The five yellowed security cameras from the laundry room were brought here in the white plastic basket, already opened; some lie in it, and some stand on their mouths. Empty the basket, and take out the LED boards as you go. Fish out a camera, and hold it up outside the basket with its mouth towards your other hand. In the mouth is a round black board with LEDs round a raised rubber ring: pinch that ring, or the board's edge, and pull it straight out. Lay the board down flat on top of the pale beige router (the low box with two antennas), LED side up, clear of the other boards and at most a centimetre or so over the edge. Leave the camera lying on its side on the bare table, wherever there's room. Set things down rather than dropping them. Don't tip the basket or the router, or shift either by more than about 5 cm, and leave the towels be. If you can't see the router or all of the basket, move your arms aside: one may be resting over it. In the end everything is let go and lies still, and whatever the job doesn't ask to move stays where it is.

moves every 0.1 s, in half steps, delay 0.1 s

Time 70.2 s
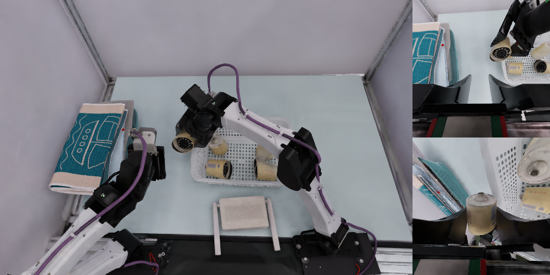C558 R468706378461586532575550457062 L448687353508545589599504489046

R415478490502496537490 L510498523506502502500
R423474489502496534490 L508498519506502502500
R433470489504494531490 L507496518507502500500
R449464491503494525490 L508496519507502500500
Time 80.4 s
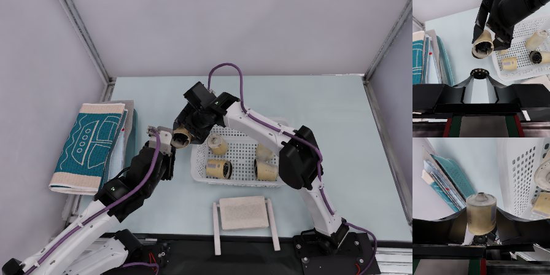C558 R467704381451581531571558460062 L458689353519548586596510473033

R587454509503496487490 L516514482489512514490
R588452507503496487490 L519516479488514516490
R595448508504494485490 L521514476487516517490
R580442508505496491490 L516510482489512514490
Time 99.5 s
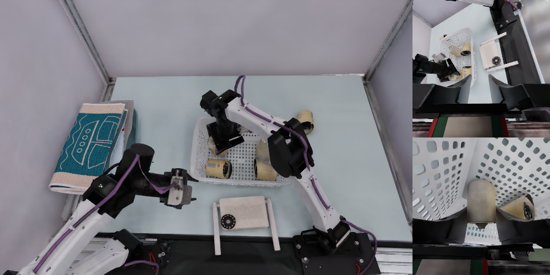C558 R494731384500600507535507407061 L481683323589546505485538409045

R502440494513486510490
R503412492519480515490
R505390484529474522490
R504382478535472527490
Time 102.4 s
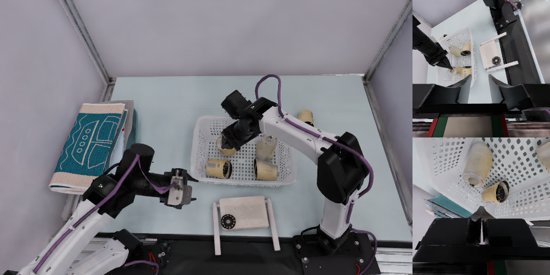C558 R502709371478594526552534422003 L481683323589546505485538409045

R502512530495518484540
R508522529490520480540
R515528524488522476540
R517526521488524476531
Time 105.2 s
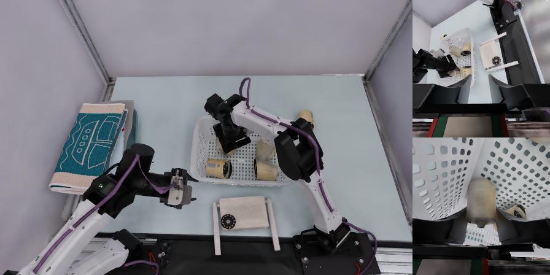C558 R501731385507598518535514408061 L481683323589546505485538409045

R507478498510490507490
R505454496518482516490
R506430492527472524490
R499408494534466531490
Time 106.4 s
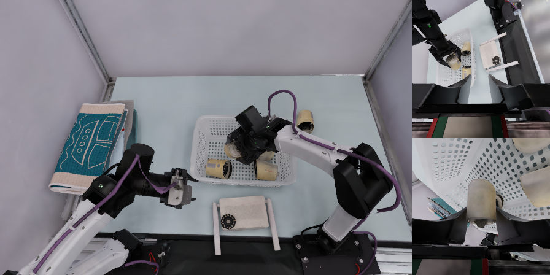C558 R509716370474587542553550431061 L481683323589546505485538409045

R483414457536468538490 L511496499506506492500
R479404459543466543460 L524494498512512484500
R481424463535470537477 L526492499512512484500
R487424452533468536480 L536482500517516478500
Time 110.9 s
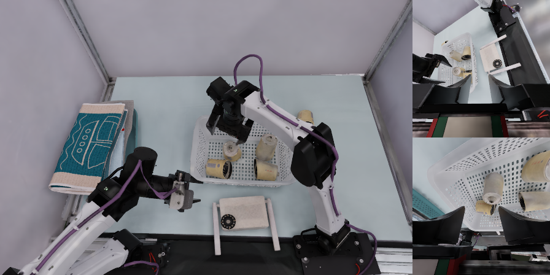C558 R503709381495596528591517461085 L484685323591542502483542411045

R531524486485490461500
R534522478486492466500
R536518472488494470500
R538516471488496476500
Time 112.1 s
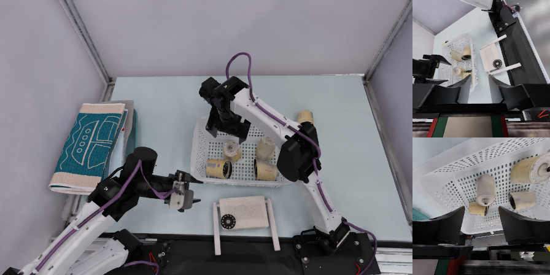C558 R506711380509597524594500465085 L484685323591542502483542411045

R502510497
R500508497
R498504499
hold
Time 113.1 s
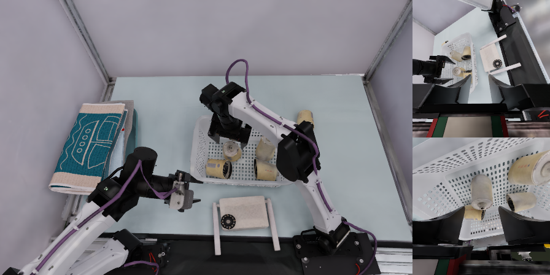C558 R509720378515597518594492467085 L484685323591542502483542411045

R487508523517496518500
R481500528519496522500
R479502527517498521500
R483508522515498517500
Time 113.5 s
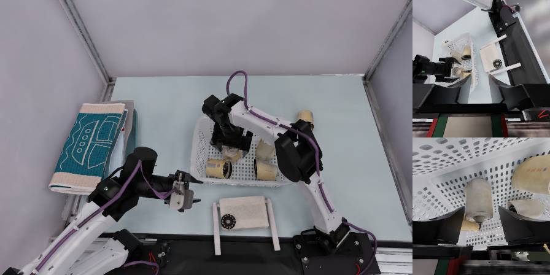C558 R510728377515597518595491469085 L484685323591542502483542411045

R483494522513500515500
R484488521512500514500
R488486519510500513500
R493492512507500510500
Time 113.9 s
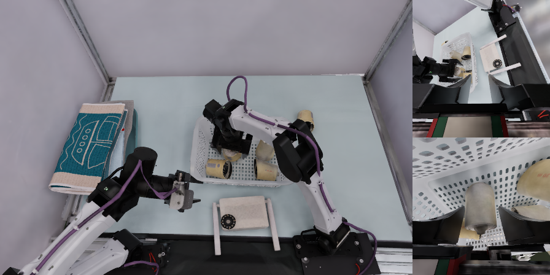C558 R509734377513597520595493469085 L484685323591542502483542411045

R495486509505500509500
R493480510507500510500
R492478507504500511500
R494478505504500511500
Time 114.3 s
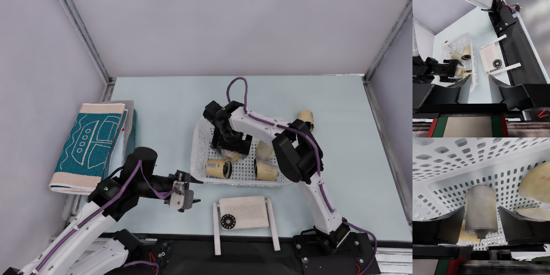C558 R509735378513597521595494469085 L484685323591542502483542411045

R495478506503500510500
R494478505503500510500
R495478504503500510500
R496478505502500507460
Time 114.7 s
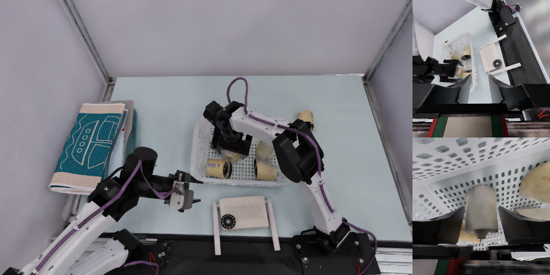C558 R509735378512597521595495469085 L484685323591542502483542411045

R498480509504500505460
R499486512505500504460
R498492509503500502460
R497492508503500502460
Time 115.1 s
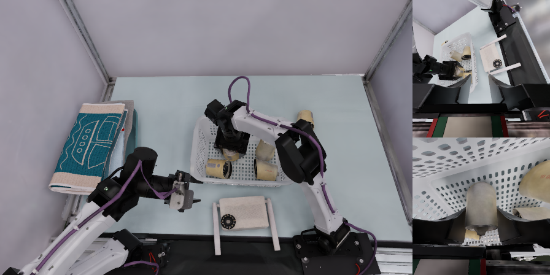C558 R509734378509597521595497470063 L484685323591542502483542411045

R496492505503500502460
R496486505
R498480503
R498476503
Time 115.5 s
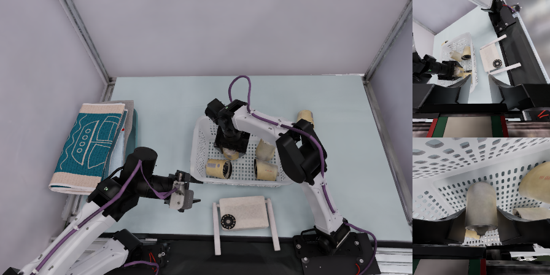C558 R509733378508597522595498470063 L484685323591542502483542411045

R499472502
R499476502
R499480502
R500486500
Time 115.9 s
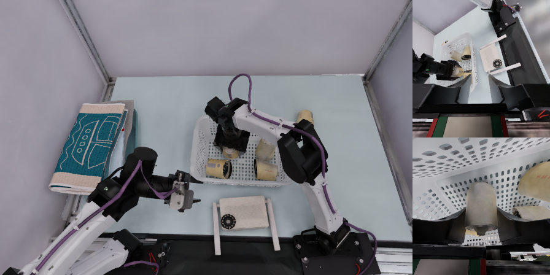C558 R508731378508597523595499470063 L484685323591542502483542411045

R500488500
R500490500
R500490500
R499492502
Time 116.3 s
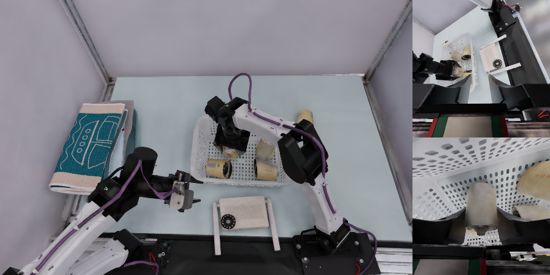C558 R508730378508597522595499470063 L484685323591542502483542411045

R500496500
hold
hold
hold
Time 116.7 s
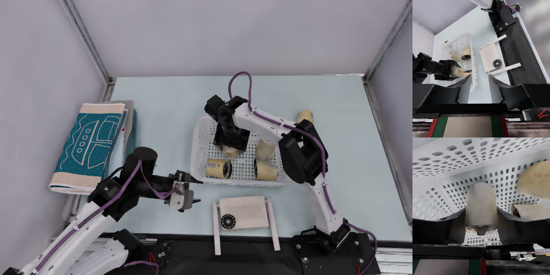C558 R508729378508597522595499470063 L484685323591542502483542411045

hold
hold
R499482502
R502462501
R502444501
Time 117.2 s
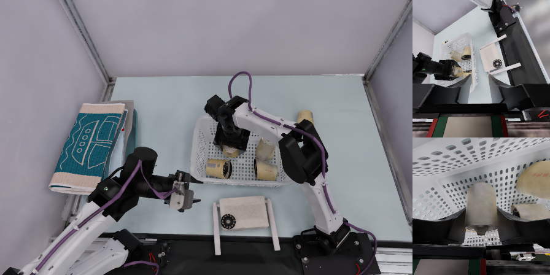C558 R508728378508597522595499470063 L484685323591542502483542411045

R504438498
R508426493498500499490
R509416492499498502490
R510410490499498504490
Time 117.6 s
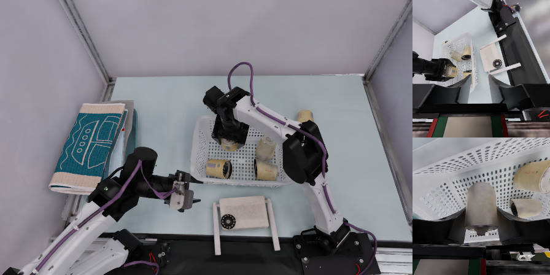C558 R507718380506597524595502470063 L484685323591542502483542411045

R511410489502494514490
R511408486505490526490
R510416477508486536490
R505426471511484544490
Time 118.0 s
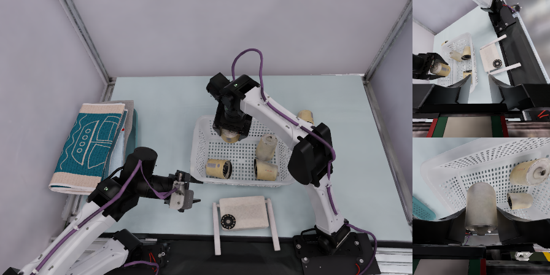C558 R508703380498596528595510472063 L484685323591542502483542411045

R497452458513482545490
R484470455515480549490
R476484449517480551490
R473488446519480555490
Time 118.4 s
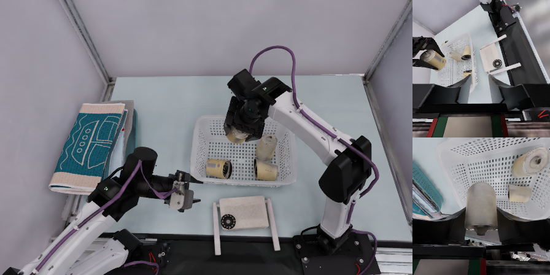C558 R512693370477592532593530479063 L484685323591542502483542411045

R473488444520480556490
R469484441523480558490
R469480441523480558490 L511494499505504494500
R468480440523482558490 L521490499509510485500
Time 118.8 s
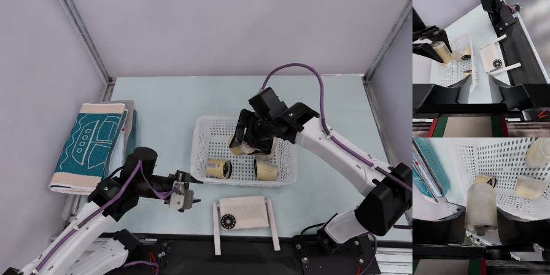C558 R514692358456582536585551488063 L484685323591542502483542411045

R468478437522482560490 L530486498514514478500
R466478433521482561490 L538480494516518472500
R467476432519480560490 L540470490519522469500
R465474428519478560490 L543464490519522469500
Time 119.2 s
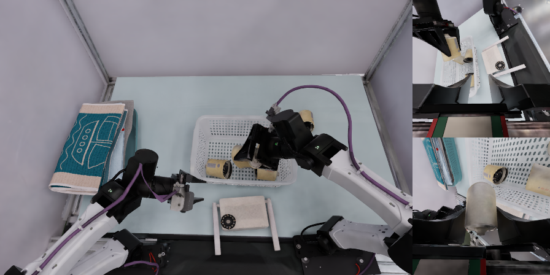C558 R515690346436565541571570499063 L487687324593535501483548414045

R466470423519476560490 L544462489517524468500
R470470421519476560490 L544462489517524468500
R473470421518478559490 L541464489517522468500
R473468426516478555490 L539466489516522469500
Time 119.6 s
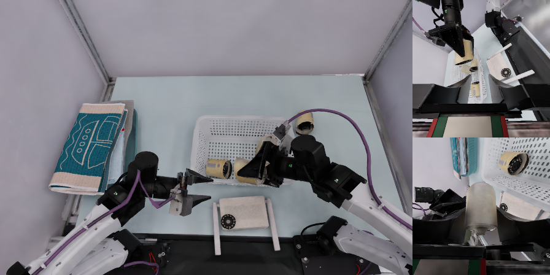C558 R515688334419543541551585511063 L491684323597523496483559421045

R474472445513482545490 L531470489511518476500
R476474456511484539490 L529470489509516479500
R478478463510488533490 L523472490509514482500
R481486465508488529490 L521478489507512485500
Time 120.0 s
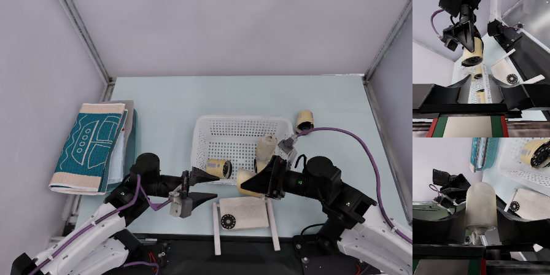C558 R514684324410523537532592521063 L495681323599513490484566426045

R485490471506490525490 L517484491505510486500
R486490482506494522490 L516488489503510490500
R485492486504496518490 L512490491502508491500
R485498493502496514490 L515488491503510490500
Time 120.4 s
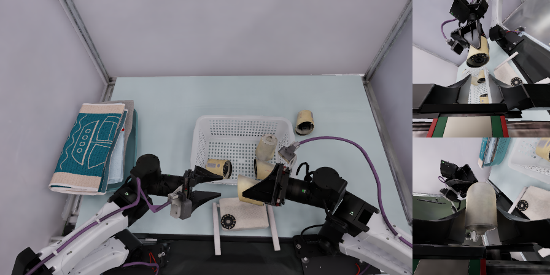C558 R514682319407513533522594525063 L497679323599507487485570430045

R486500499501498511490 L517490491504512488500
R486502505501498508490 L521490489504512485500
R486502505501500506490 L519488489504512488500
R486502505501498506490 L513486490503508490500
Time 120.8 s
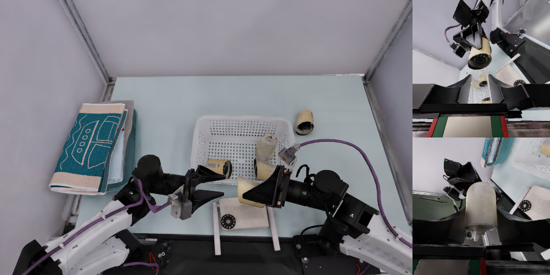C558 R513681318406510533519595526063 L499679323598503483486572432045

R486502505501498506490 L509486492500506493500
R488502503501498506490 L505488491499504494500
R489498501502498504490 L503496492
R493488500505498506490 L503500492
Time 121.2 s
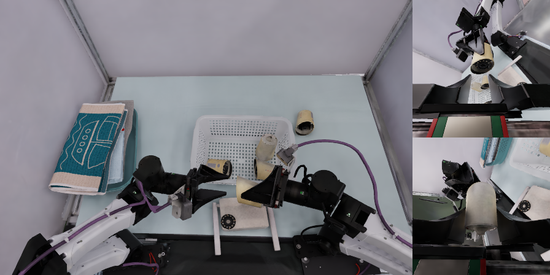C558 R512684318406511533520595524063 L500678323598500481487574434045

R496482499505498506490 L502502494
R499486502504500505490 L502502497
R500496500
hold
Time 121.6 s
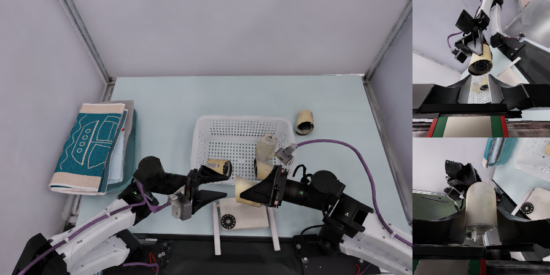C558 R512682318406508532517595527063 L501678322598499480487573433045

R502504501
R503504500
R501504498
R500504500
R502504501
R503504500
R500504500
R501504498
R501504498
R502504501
hold
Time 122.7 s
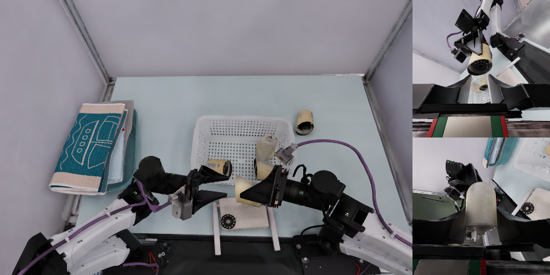C558 R512681318406507532516595527063 L501678322598500480486572432045

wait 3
L508500496500502500500
L515500494500504500500
L519498492501506498500
L519492495502504497500
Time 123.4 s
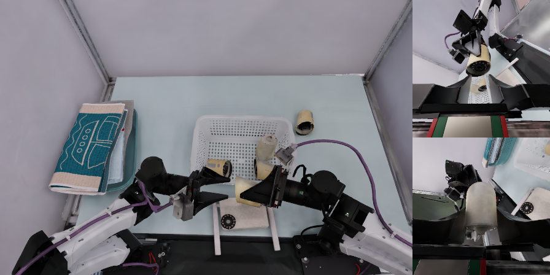C558 R512682318406508532517595526063 L502679321598500478485572432045

L518484499505502494500
L519478502506500492500
L520476503506498492500
L515474507505496494500
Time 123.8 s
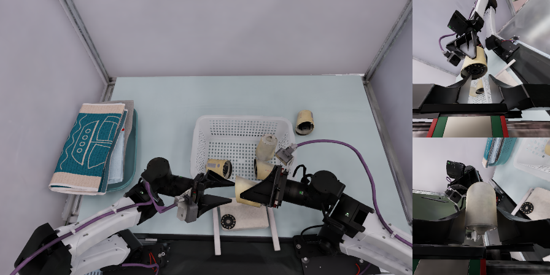C558 R512682318406508532517595526063 L505681319597501474481570432045

L510472507505496494500
L506470512506494492500
L504472511505496494500
L503474510505496494500
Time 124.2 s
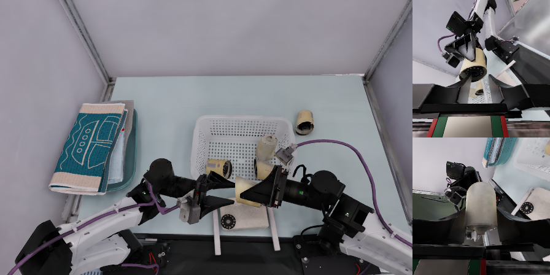C558 R512682318406508532517595526063 L506681318597501474481571432045

L504472508505496494500
L504476508505498494500
L502482504504498495500
L500490503
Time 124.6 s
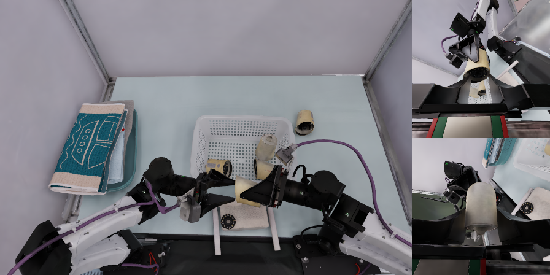C558 R512682318406508532517595526063 L506679319597500475483572433045

hold
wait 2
L506500499
L514500498
L521500496
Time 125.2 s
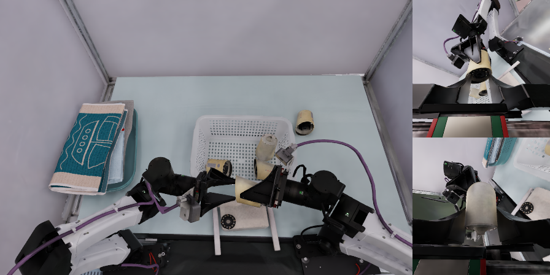C558 R512682318406508532517595526063 L507678319597499476484573433045

L524502495
L518500496
L515496497
R498498496 L514494495
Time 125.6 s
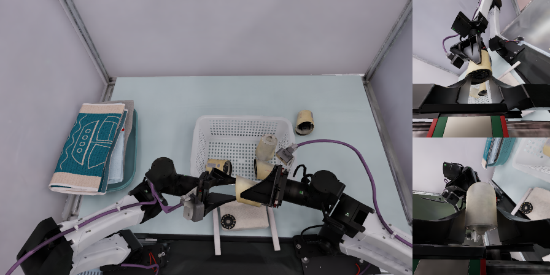C558 R512682319406508533517595526063 L508679320597500477484572432045

R497496498 L512494494
R497496498 L512492494504502498460
R497496498 L510492493504502498460
R498494496 L512488494505502496466
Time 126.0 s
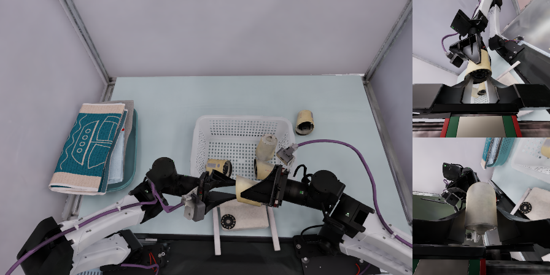C558 R512683319406509533518595525063 L508679320597500478484571431034

R497494498 L512490491505504496468
R497494498 L512490491505504496468
R497494498 L512490491505504496468
R497494498 L501490496505504496490
R497494498 L491490498505504496490
R497494498 L480490500505504496490
R497494498 L473490499505504496490
R497494498 L474492498505504496490
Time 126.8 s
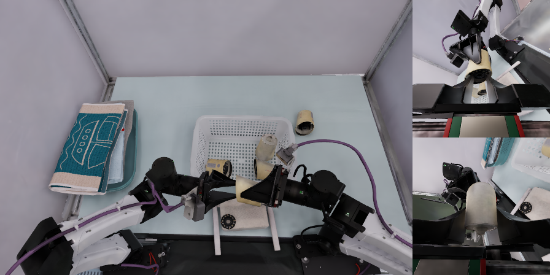C558 R512682319406508533517595526063 L508679320597500478484571431033

L473496499505504496490
R500506497 L473502499
R501506498 L476512495502506501490
R500506497 L475514493500506503490
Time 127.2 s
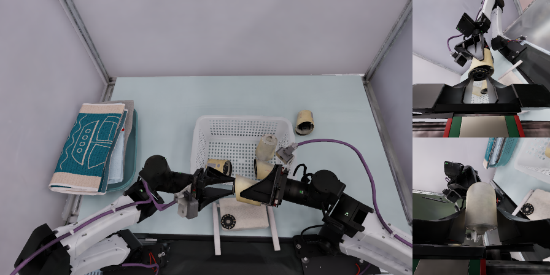C558 R512681319406507533516595527063 L505676322598498479487573433033

R500504497 L475518491499506504490
L475524491496506505490
L480530490495506506490
L487534490494506508490
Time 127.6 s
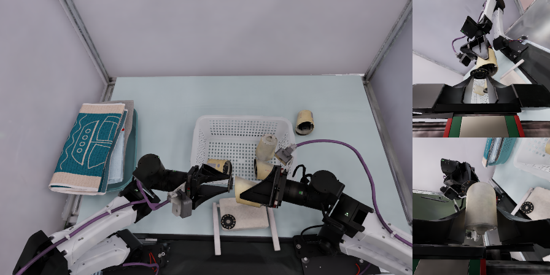C558 R511682318405508532517595526063 L502674322598497479488575435033

L491534488494506508490
L493534490494506508490
L493532492495504506490
L493532492495504506490
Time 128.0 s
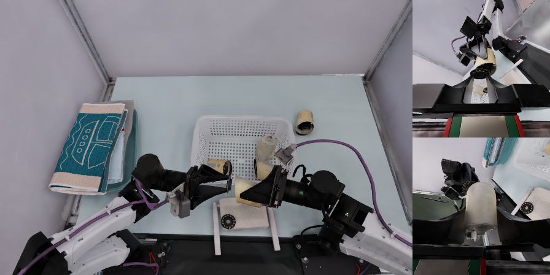C558 R512682318406508532517595526063 L501674322597497477487575435033

L495528494495504506490
L496518495
L498508496
L498506499
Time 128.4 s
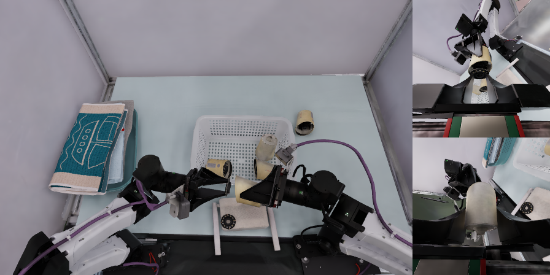C558 R512682318406508532517595526063 L500677321597499476484573433033

hold
hold
hold
hold
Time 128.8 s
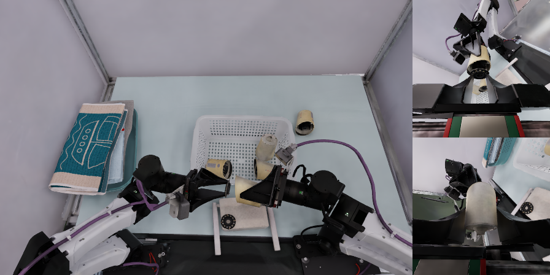C558 R512682318406508532517595526063 L500678321597499475484573433033

R525506517508504493490 L510510500505500509490
R550514533515508487490 L518522496510502520490
R569522545520510480490 L526530495512504530490
R576528546521508476490 L531528496516504532490
R572530530522498474490 L528538499515502537490
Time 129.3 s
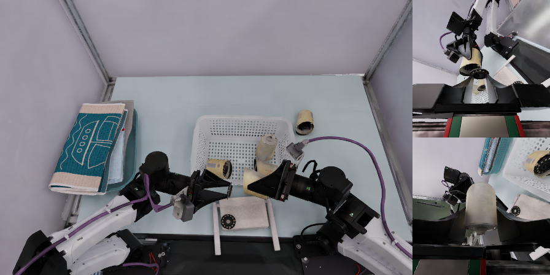C558 R517683325409509541522593529063 L502680320596506474478573436033

R567528524521494473490 L526548499515500539490
R568518520524492473490 L524548498517500541490
R565512517525490474490 L524544498518500539490
R564510519525488474490 L523540500519500537490
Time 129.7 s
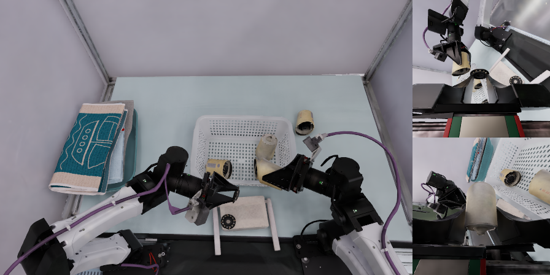C558 R532689335416517551539585535063 L507687319592526472462572441033

R564510522525490477490 L523538500519502537490
R563512523525488477490 L524536501522502537490
R563508523527490478490 L523532503520502536490
R562506525528490476490 L523532503520502536490
